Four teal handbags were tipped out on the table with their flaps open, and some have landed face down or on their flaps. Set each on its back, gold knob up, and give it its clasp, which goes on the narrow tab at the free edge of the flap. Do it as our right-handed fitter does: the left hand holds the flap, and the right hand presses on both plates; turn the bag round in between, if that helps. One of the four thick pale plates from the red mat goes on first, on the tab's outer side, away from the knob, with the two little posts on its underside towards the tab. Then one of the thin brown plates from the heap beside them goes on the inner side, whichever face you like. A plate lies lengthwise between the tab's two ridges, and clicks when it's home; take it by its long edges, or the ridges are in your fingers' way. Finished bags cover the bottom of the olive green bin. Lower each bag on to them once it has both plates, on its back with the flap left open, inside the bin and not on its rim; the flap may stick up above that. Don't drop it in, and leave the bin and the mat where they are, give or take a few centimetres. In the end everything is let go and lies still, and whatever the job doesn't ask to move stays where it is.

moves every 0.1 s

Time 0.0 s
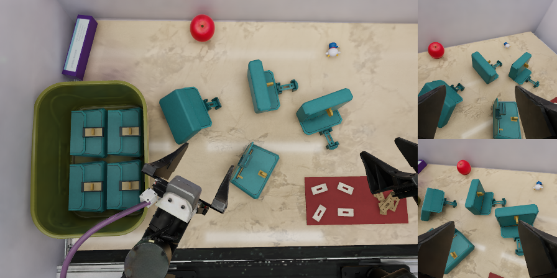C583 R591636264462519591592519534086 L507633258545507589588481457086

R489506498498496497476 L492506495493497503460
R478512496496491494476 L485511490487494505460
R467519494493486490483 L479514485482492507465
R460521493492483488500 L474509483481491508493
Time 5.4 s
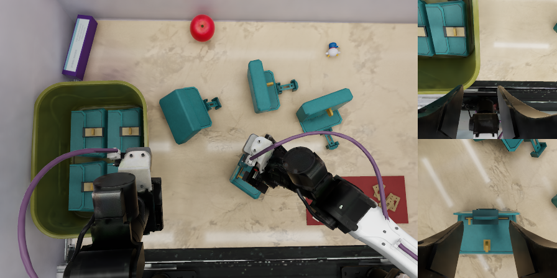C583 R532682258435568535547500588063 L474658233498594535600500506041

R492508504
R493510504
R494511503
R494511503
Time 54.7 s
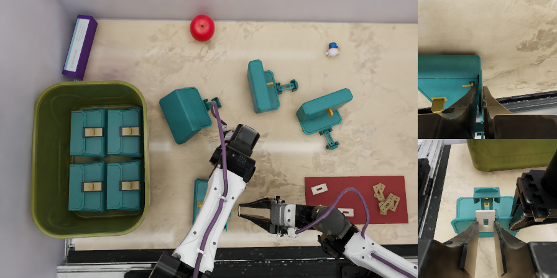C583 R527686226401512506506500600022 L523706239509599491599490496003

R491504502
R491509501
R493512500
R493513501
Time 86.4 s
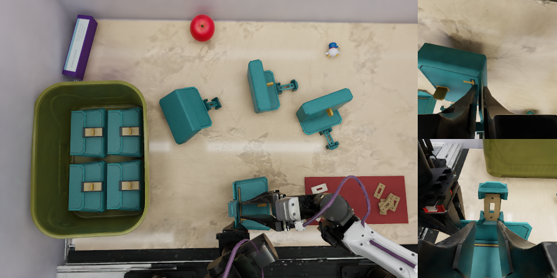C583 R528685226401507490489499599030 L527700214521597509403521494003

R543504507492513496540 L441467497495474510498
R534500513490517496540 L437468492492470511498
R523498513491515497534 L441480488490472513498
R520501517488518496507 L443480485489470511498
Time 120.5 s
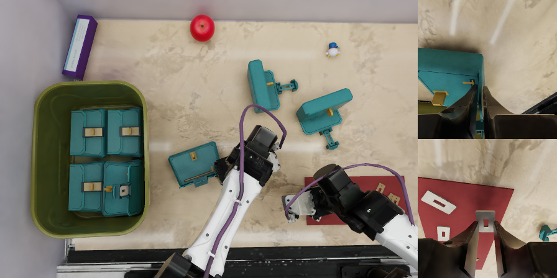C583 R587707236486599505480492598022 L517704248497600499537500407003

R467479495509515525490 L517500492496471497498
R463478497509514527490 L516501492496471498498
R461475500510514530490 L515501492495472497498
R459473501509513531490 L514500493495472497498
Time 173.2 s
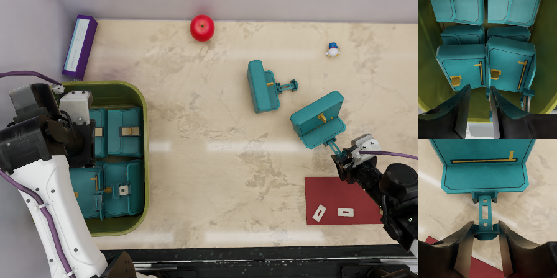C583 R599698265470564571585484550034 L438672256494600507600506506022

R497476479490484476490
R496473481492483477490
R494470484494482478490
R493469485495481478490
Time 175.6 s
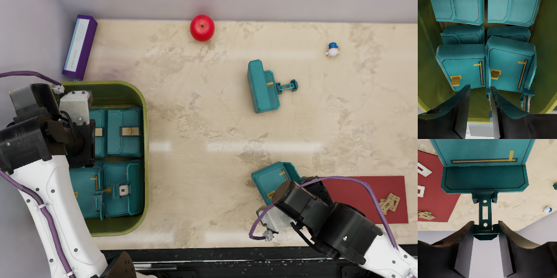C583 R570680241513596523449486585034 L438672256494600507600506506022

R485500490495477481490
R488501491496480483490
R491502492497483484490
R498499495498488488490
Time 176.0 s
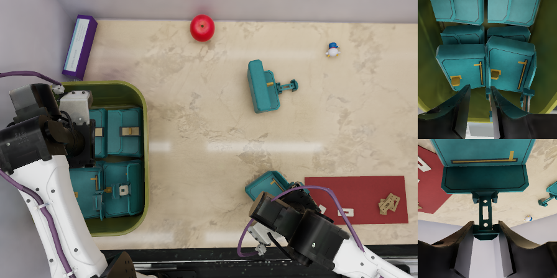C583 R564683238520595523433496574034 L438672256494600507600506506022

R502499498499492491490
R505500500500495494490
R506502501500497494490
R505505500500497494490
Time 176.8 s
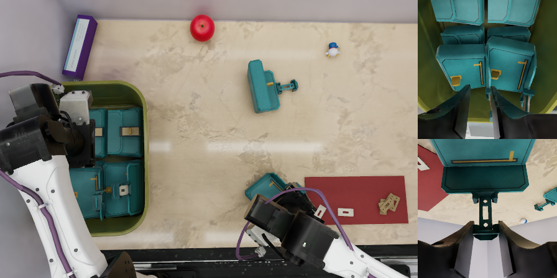C583 R564686238522595523429499571034 L438672256494600507600506506022

R505504498500498495490
R505503498499498495490
R505502498499498495490
R505501498499498495490
R505501498499498495490
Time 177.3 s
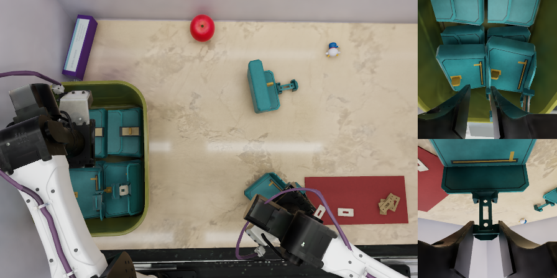C583 R564686238522594524429499570034 L438672256494600507600506506022

R505501498499499495490
R504501498499499496490
R504500498499499497490
R504499498
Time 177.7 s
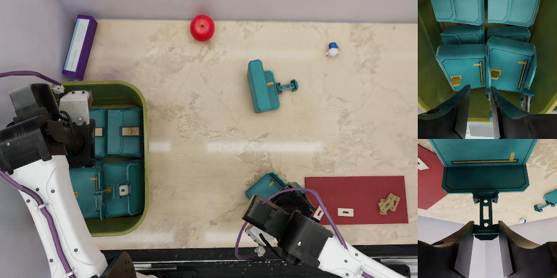C583 R564687238524594524428501569034 L438672256494600507600506506022

R503498498
R503498499
R502499499
hold
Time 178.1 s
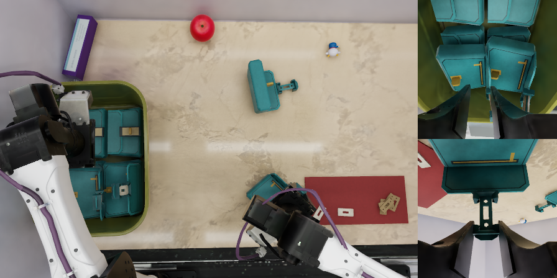C583 R564687238526594524428502569034 L438672256494600507600506506022

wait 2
R500499500500501500527
R500499500500500500527
R500499500500500500526
hold
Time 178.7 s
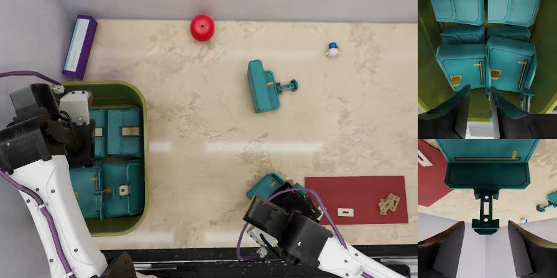C583 R565687237527594523428503569060 L438672256494600507600506506022

R498500501
R498499501
R498499501
R498499501
R498500501
R494487497501499502500
R491475494501497502500
R493468490502504504500
R498467488502512506500
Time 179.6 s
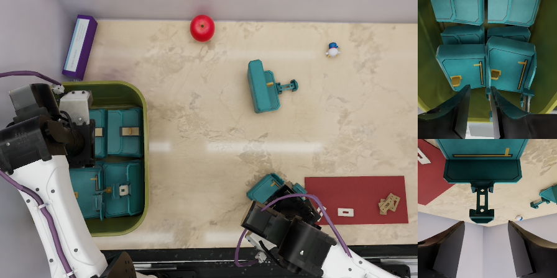C583 R562681236524594525427500568060 L438672256494600507600506506022

R509479488502520506500
R516488488502526507500
R518495489502529508500 L501487501504499502500
R517498490503530509500 L501475502508499503500
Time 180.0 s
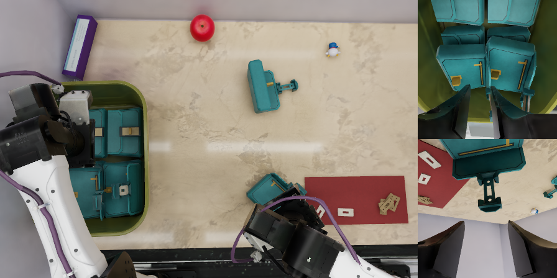C583 R564678234523594524441494580060 L438671257494599508600506506022

R518501491502529508500 L516474502508496501518
R518504493501528508500 L531476500507493499518
R514505495501525507500 L542481497505491497514
R512504495501524508477 L549489496503490496500
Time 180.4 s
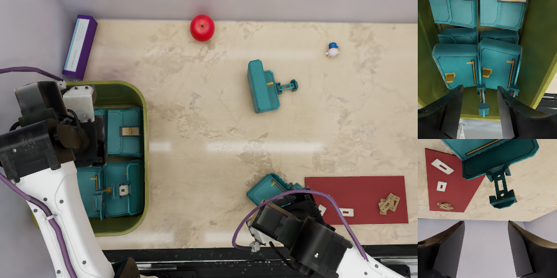C583 R569679232525595521460490591057 L444665258493599514599506509040

R510504495502523508477 L550498494500488494500
R511504495502523508483 L551506492498486493500
R508503497502518507500 L537506494498488495500
R507503498502518507500 L537507495498488495500
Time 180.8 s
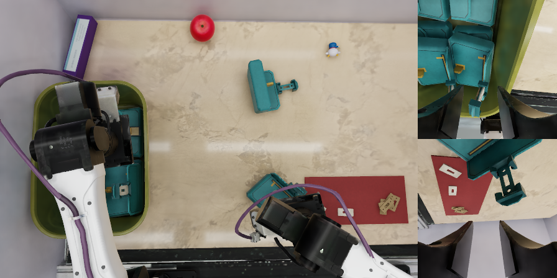C583 R571680231524595519475488596037 L457667258496599511599502516040

R507504498502519507500 L538505496499487496500
R508505497502521507500 L546507495498487495500
R507503498501517506500 L537505496499490496500
R506503498501518507500 L537505497500489496500
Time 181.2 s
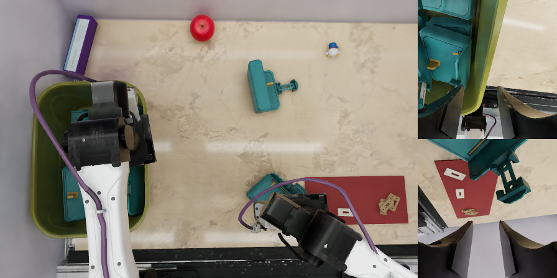C583 R573681231524596517490485598037 L469669257499600507597500523040

R506503498502519507500 L537505497500488496500
R508504497502521507500 L544507497499487496500
R506503497502517506500 L537504498500490497500
R506503497502517506500 L538505498500489497500
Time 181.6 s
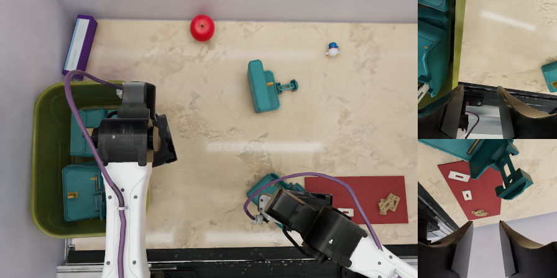C583 R575682230524596516504483598037 L481671257501600505595498530040

R506504497502518507500 L538507497499488497500
R508505497502521507500 L544510497498487497500
R506503499501517506500 L536508497499490498500
R505503499502518506500 L537509498498489498500
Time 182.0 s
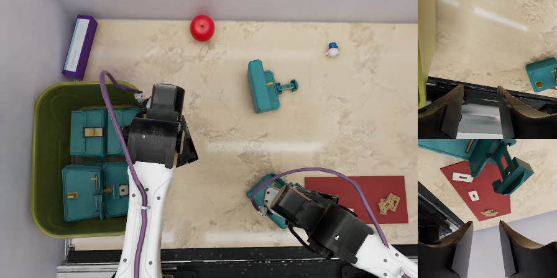C583 R578682230523596514517482597037 L491672256502600504593496536040

R504504498502518506500 L536512498497488498500
R506505497502521507500 L543514498497487498500
R505503498501517506500 L535515498497490498500
R505503498502518506500 L537518499496489499500
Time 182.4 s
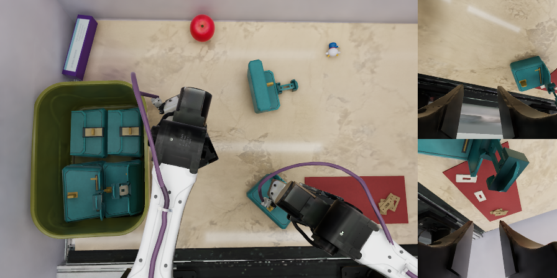C583 R580683229522597512532481593037 L503672256504600505590494544040

R505504498502518506500 L537520499495487499500
R506505497502521507500 L543521499494486500500
R505504498502517506500 L535518500495490500500
R504503499502518506500 L536515501496489499500
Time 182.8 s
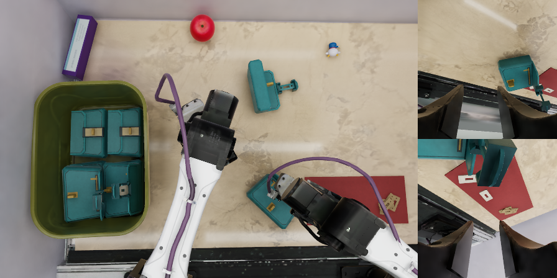C583 R582684229522597511545480587037 L514677254504600499586497550040

R504504499502518506500 L537512503497487499500
R506505498502521506500 L544512503498486499500
R505504498501517505500 L536511502498489499500
R504503498502518506500 L538513499497488500500
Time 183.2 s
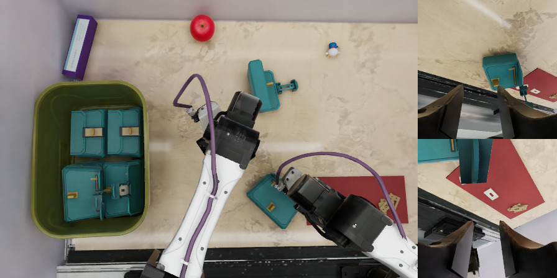C583 R584685228521597510557480580037 L525679255505600498582497557040

R503504498502518506500 L538513501497486500500
R505505498502521506500 L544514502497485500500
R504504499502517505500 L535513499497489501500
R503504499502518505500 L535515496496489501500
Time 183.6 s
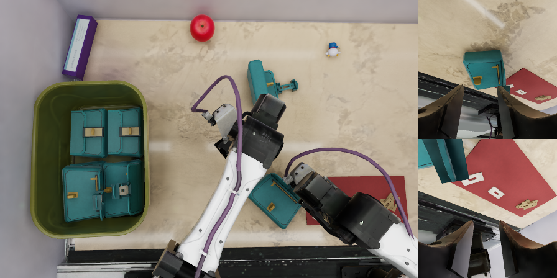C583 R586686228520598508568480571037 L536682255505600498576497565040

R503504499502518505500 L535516496496488501500
R505505498502521506500 L541518497496486501500
R504504499502517505500 L532517495496489502500
R504504499502518505500 L527524490496493502500
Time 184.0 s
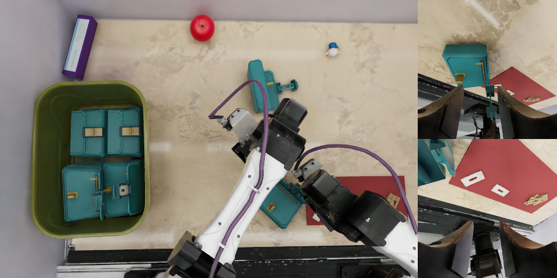C583 R588687227519598507577480560037 L547686255506600496571498570040

R503504499502519506500 L522531488497495502500
R505505499502521506500 L522537487497497502500
R507506498502525506500 L518533489497498502500
R507506498503528506500 L513523494
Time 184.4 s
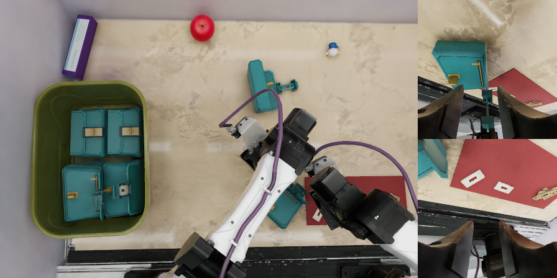C583 R590688227518598506586481548037 L552692252505600495570501571040

R507507498503530506500 L505516498499497501500
R508507498503531506500 L500513498498497502500
R508507498503532506500 L498513497498497502500
R507507498503533507500 L498511497498498502500
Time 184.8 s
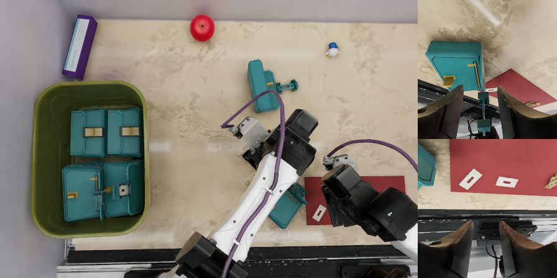C583 R594690226517599503596483521037 L553694252505600495570500572040

R507507498503533506500 L498510497498498502500
R506507499503533506500 L499506498
R506507499503532506500 L500503499
R506508499503532506500 L500503499
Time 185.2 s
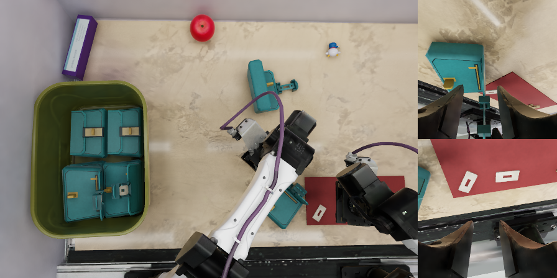C583 R597691225515599502599485496037 L553695251505600494568501573040

R507508499503532506500 L499502499
R507507500503533505500 L500502499
R507507500503533505500
R506507500503533505500
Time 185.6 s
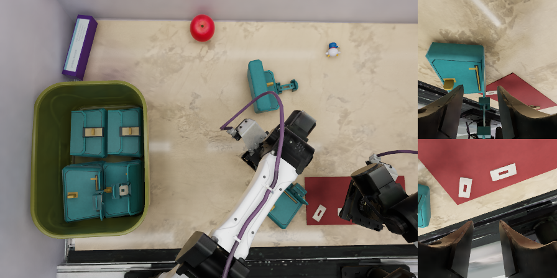C583 R602693224512599500593489465037 L553696251504600494568502573040

R506508499503532505500
R507507500502532505500
R507508500502532505500
R507508501502533505500
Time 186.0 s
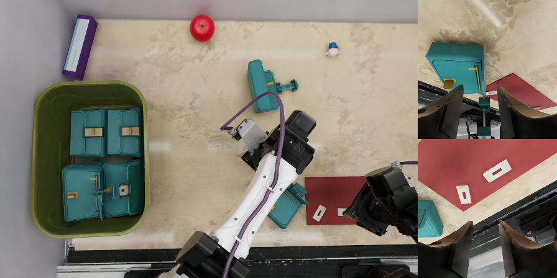C583 R605695222510600499580492441037 L553696251504600494568502573040

R507508500502533505500
R507507500502533505500
R507507500502532505500
R507508500502532504500
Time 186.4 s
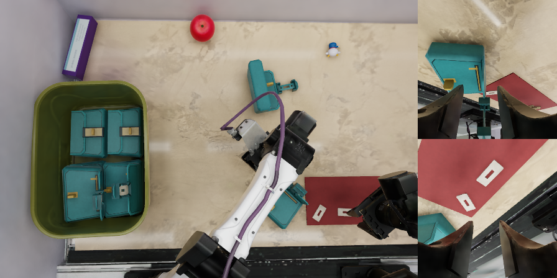C583 R608696221507600499560495420037 L553696251504600494568502573040

R507509500501532504500
R508509501501532504500
R508510501501533504500
R509511501501533504500
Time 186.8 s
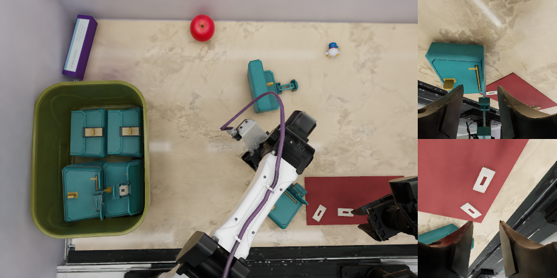C583 R611698221505600499539497408037 L553696251504600494568502573040

R508512500501533504500
R509514501501532505500
R506518501501526504500
R503519503501519504500
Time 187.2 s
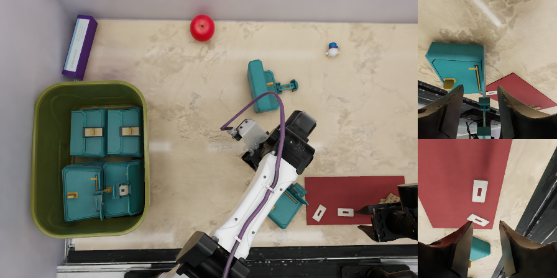C583 R615702219503600498511498401037 L553696251504600494568502573040

R500519504501513503500
R499516505501510503500
R500514505501509502500
R500514504500508502500
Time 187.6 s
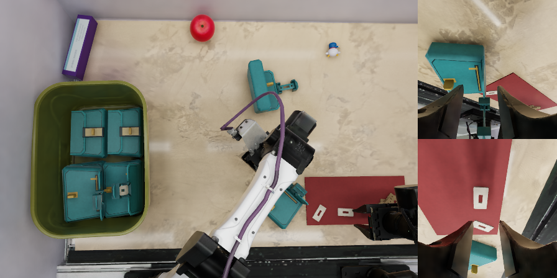C583 R615706219502600500504500400037 L553696251504600494568502573040

R500514503499507502500
R501515502499507502500
R501513501499506502500
R500510501499506502500
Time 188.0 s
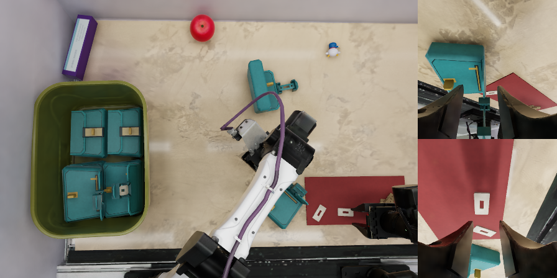C583 R616709220502600500502500400037 L553696251504600494568502573040

R500507501499505502500
R500506501499504502500
R500506499498504502500
R500506498498504502500
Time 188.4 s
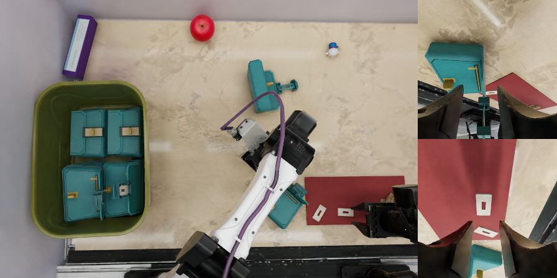C583 R616709220501600501500501400037 L553696251505600494568501573040

R500505498498503501500
R499503499
hold
hold
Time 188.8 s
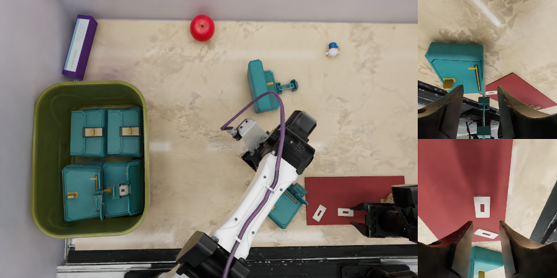C583 R615711220500600499497499400037 L553696251505600494568501573040

hold
hold
hold
R498504502 L505504495500500500490
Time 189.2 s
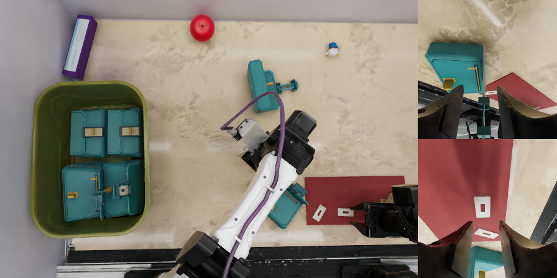C583 R615711220500600499497499400037 L553696251505600494568501573039

R497508504500501500500 L511508491500499500490
R496510504 L512517489500499500492
R497510504 L510524489
R497507504 L505527491499497501500
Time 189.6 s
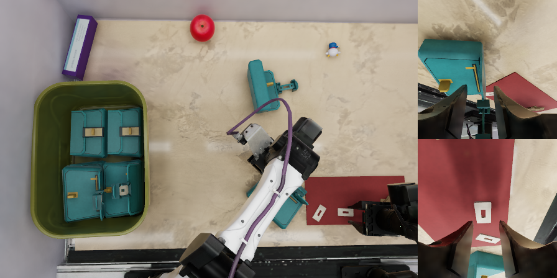C583 R615714220500600498495498400037 L557700248504600494569502572031

R497504504 L502518497500497500500
R497504503 L501515500500497500500
R497503502 L500513500
R498504501 L499515498
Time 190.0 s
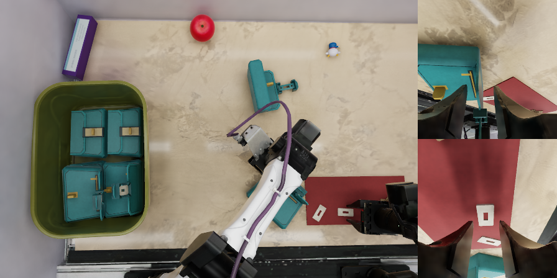C583 R615715221500600499494499400037 L558703249505600495569500573031

R498504501 L497516496
R498504501 L497514496498498502500
R498505501 L497511496
R498505501 L497509496
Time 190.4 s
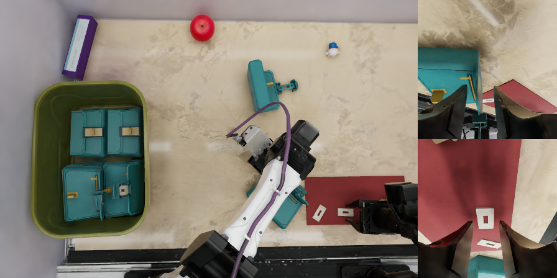C583 R615716221500600499494499400037 L558704249506600495568500573031

R498505501 L497509495
R498504501 L497509495
R498504501 L497509495
R498503501 L497509495
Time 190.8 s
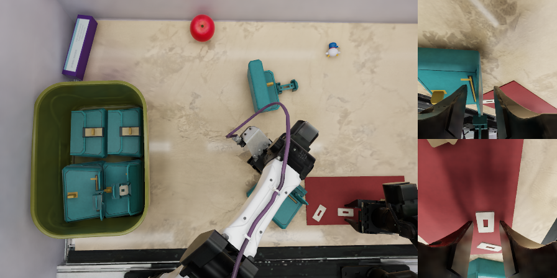C583 R615718221500600499494499400037 L558705249505600495568500574031

R498502501 L498507496
R498500501 L499504498
R498500501
R498500500
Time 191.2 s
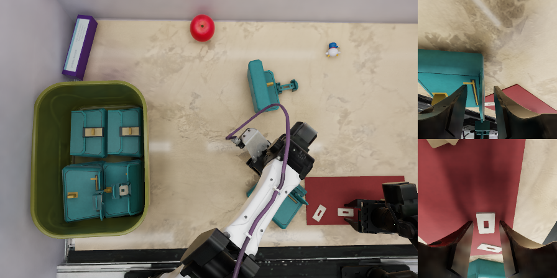C583 R615718221500600499495499400037 L557706248504600493567502574031

R498500500
hold
hold
hold
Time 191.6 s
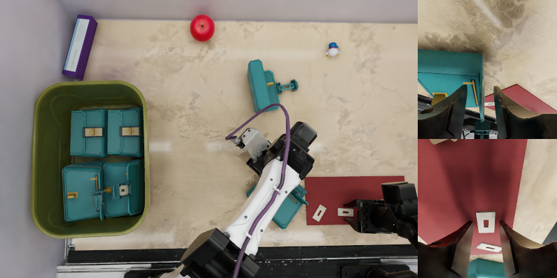C583 R615718221500600499496499400037 L557706248504600493567502574031

hold
R500500500500500500463 L499499500500500500470
R500500500500500500463 L499499500500500500470
R500500500500500500477 L499499500500500500481
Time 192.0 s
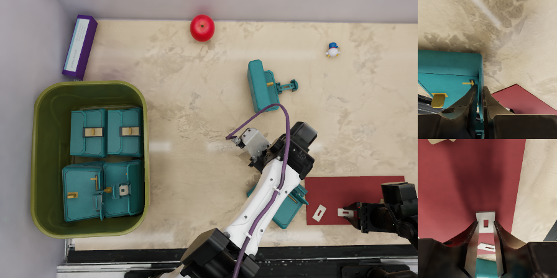C583 R615718221500600499496499400022 L557706248504600493567502574003

R500500501500500500479
R500500501500500500479
R500500501500500500479
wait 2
R500493501
R500486501
R498475501501497501490 L492496500500506499498
R495464503503495502490 L484492500500512498498
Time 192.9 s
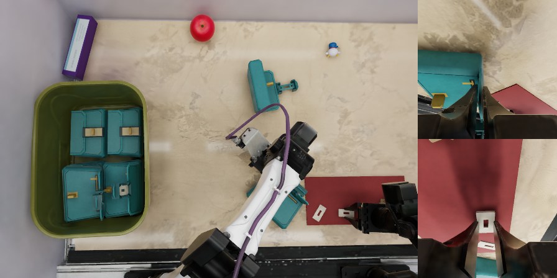C583 R615717221500600498496498400022 L557707248504600493567502574003

R489462504508488504490 L474492498501519498498
R483466502510482505490 L466492496501524498498
R480476498510477506490 L460492495501527498498
R478481499511475506490 L459493496501529498498
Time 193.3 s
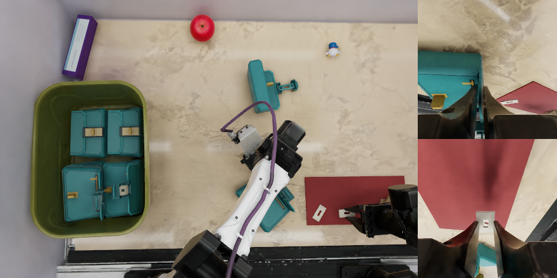C583 R610708222495600508510508401022 L550706246506599491581500559003

R478484501512474506490 L461492496502530497498
R477485503514473506490 L462492495503531497498
R477487504515473507490 L462492493504531496498
R478489504516473507490 L462491493504531496498
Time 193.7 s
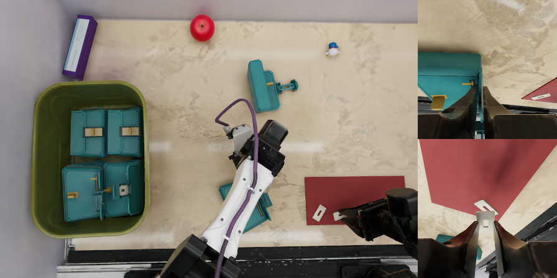C583 R604705222487598516533520407022 L540706243507599490593497537003

R478491504516473506490 L462491493504531496498
R477490504517473506490 L463491494504531495498
R476489506518473506490 L465494494505530495498
R476489506518473506490 L465498494505529495498
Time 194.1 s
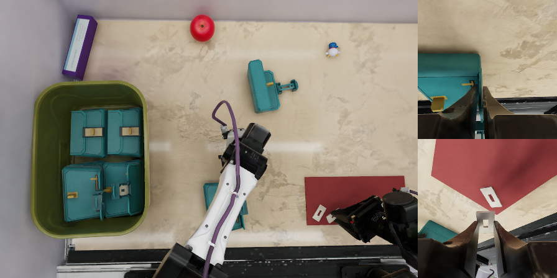C583 R598704222478595523550531419022 L530706240508599488599494515003

R476489507519473506490 L475497498505522496498
R476488507520473506490 L485497501504515497498
R476488507521474506490 L492497504503509498498
R475487508521474507490 L494496503503505499498
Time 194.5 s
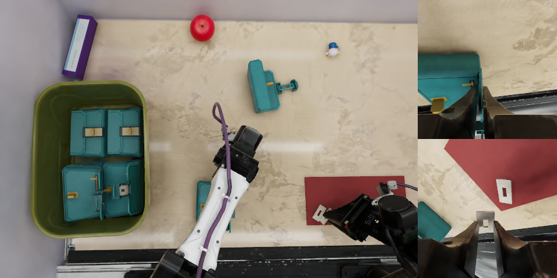C583 R591702222467590529567544440022 L525706238509599488600490498003

R474486509522474507490 L495496503503503499498
R474486509522474507490 L495496503503502500498
R474485509523474507490 L495496504
R474484509524474507490 L496496504
